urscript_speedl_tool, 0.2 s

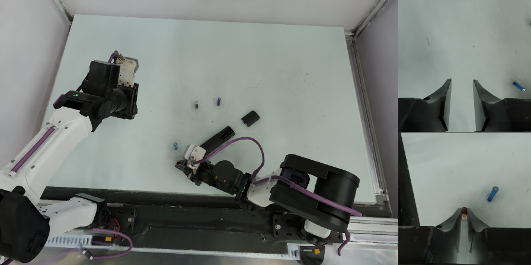R -52 778 198, -87 25 42, 44 -1 90, 9. L -202 694 351, 14 81 56, 97 0 -25, 33. Camera 821, 1 93 36, 100 -1 0

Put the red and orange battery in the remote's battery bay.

speedl(in_tool([0.012, 0.037, -0.053, -0.16, -0.46, 0.27]), a=5) # right
rq_move(255) # right
speedl(in_tool([0.000, 0.000, 0.000, 0.00, 0.00, 0.00]), a=5) # left
rq_move(161) # left
